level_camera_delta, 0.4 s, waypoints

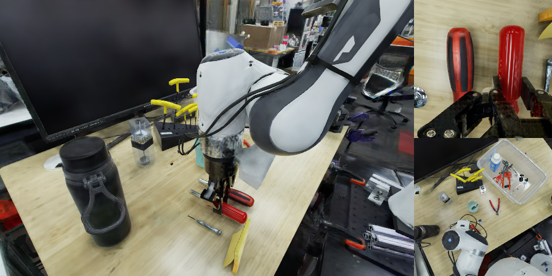R 52 404 319, 8 100 -5, -52 0 -85, 28. Camera 434, 3 55 83, 100 -5 0

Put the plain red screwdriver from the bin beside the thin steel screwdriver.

R494505502501499500472
